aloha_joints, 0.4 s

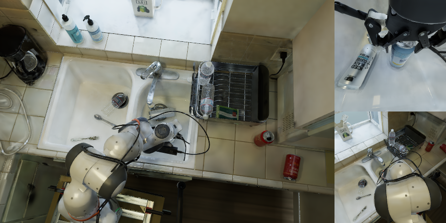R joints -13 19 -13 -140 23 170 -48, 458 -257 -123, 17 -7 -98, 0 -100 7, 88. Camera 175 -305 1289, 29 6 -96, 21 -98 0
[-0.223, 0.324, -0.235, -2.449, 0.399, 2.962, -0.833, 1.00]

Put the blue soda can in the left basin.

[-0.261, 0.323, -0.202, -2.439, 0.401, 2.952, -0.840, 0.75]
